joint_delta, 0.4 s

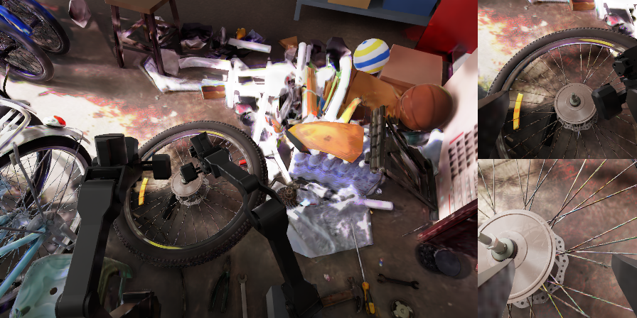R joints 31 132 101 -23 2 3, 495 74 229, 51 26 -82, 46 -89 0, 70. L joints 0 70 73 -44 0 0, 353 216 480, 77 0 -64, 0 -100 1, 85. Camera -82 -30 1107, 57 -3 -82, -4 -100 1

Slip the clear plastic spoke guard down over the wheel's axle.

done
